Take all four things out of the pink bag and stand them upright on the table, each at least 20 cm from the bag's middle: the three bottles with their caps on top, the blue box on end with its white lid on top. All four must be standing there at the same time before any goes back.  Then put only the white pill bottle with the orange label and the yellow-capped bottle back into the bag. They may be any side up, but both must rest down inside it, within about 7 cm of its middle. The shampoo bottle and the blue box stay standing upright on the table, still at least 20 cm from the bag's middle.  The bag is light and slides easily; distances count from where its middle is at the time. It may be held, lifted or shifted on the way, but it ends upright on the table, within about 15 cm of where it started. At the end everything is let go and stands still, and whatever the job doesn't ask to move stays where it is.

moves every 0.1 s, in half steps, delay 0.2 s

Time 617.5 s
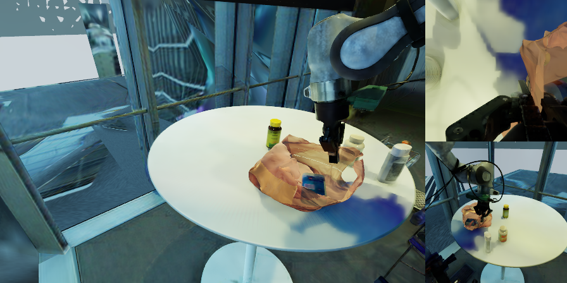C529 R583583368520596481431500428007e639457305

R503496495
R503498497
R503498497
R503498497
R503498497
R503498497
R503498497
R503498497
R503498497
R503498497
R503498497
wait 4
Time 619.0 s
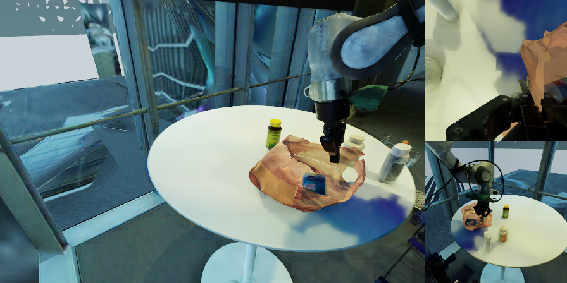C529 R583582368520596481431500427007e639457305

hold
hold
R498500501501500502529
R498500501501500502529
R498500501501500502528
R498500501501500502518
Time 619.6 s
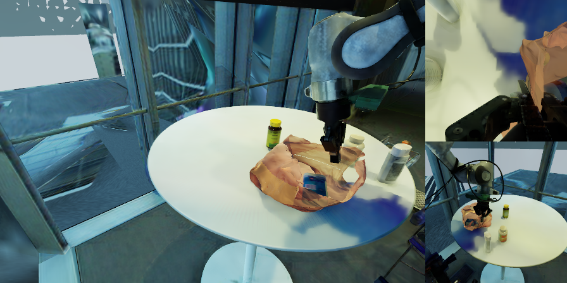C529 R583582368521596481431501427017e639457304

R498502501501500502509
hold
hold
hold
hold
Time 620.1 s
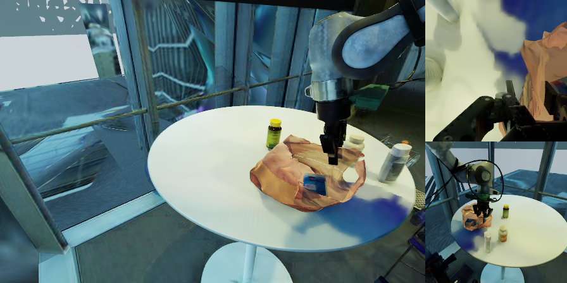C529 R583582368520596481431501427036e640457304

hold
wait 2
R494472502
R493446504
R487412504500510500500
R484386503501518502500
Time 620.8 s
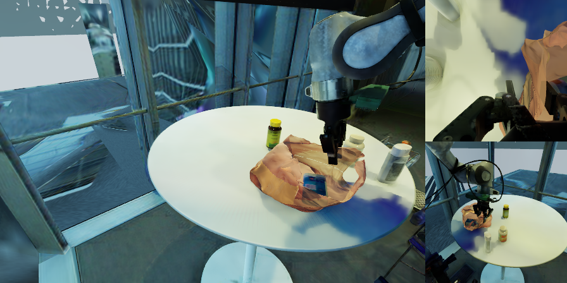C529 R583581369519597482431500427036e640456303

R475386487503532503500
R468396470505542503500
R467418454507550502511
R468436445507552502511
R473452439507554502518
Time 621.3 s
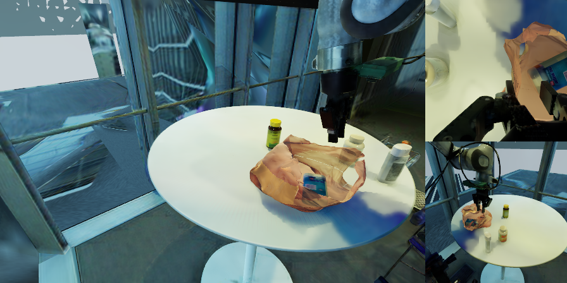C529 R578562367512598483420499440039e643452294

R476460436507556502510
R476472443509556503519
R476482449512556505510
R481494458512556505520
R484504463512556505511
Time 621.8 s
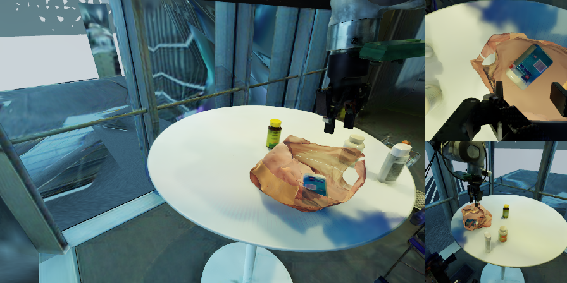C529 R572555358503599486405499469067e645448284

R487514471512556505510
R487520477513558507500
R488526481511556507500
R491528484511556507500
R491520486508540504500
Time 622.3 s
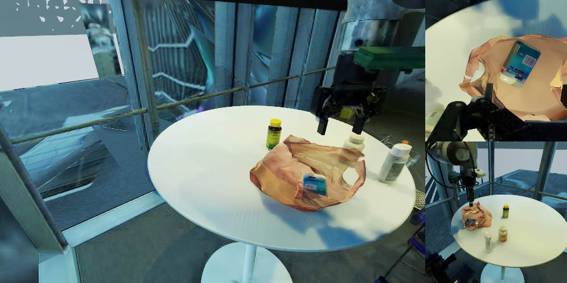C529 R570557354495600494400495502078e647446276

R492516488506538505500
R491514490506536505500
R489514493506536505500
R489516491505532503500
R489516491503526503500
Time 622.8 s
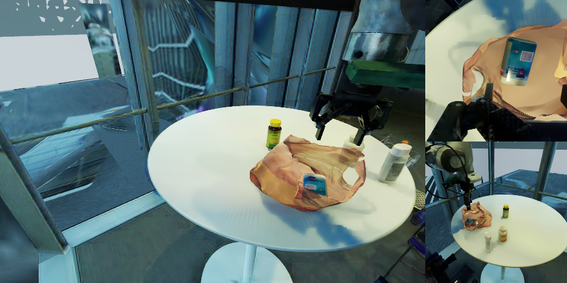C529 R570561354491600501403491525078e648446273

R489516493503522503500
R492510494503516501500
R492504494500510500500
R492500494500506500500
R490498495
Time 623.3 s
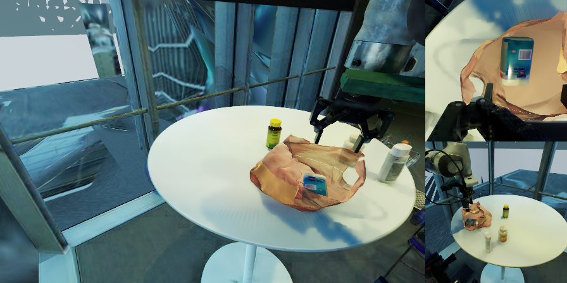C529 R570564353490599504407489535078e648446272

R490498495
R492498494
R492498494
R494498495
R496498499
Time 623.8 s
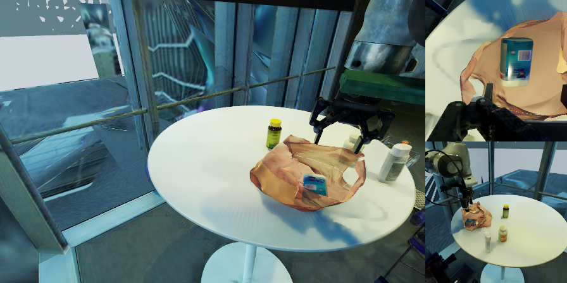C529 R569564353490599505408489537078e648446272

hold
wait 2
R496528501
R492556502
R489584504
R487608504
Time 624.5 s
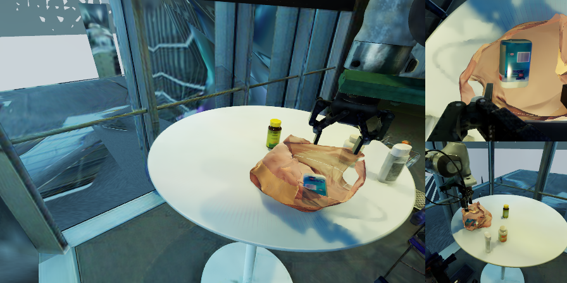C529 R568565353490599505408489537078e647446274

R487598504497500499500
R485600505
R485600507
R487586506
R487588506
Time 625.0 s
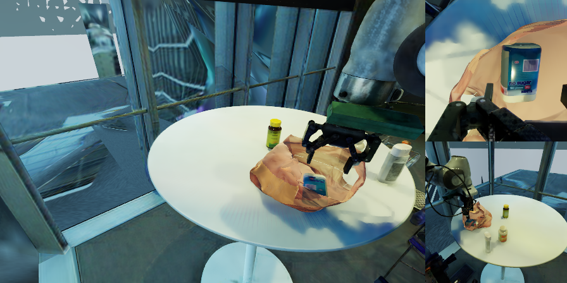C529 R567580353491599505408489538078e644448284

R490590507
R490580509
R492568507
R492550507
R492534509
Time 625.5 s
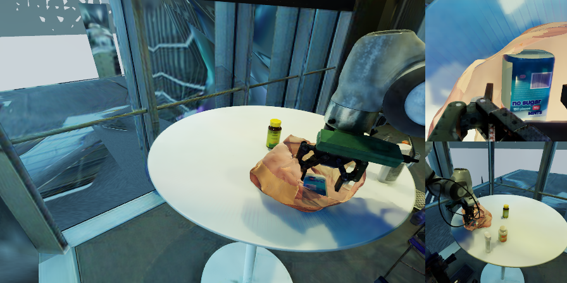C529 R566593353491599505408489538078e640452294

R493522511
R493518511
R494514508
R496514508
R496514508500500500460
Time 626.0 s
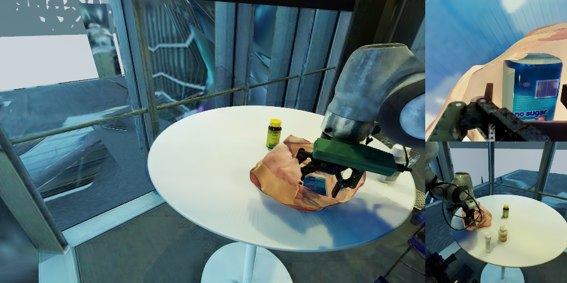C529 R565596353490599504408489538078e638454297

R496514508500500500460
R496514508500500500460
R497510505500500500460
R498508501498500501460
R499508498498500501460
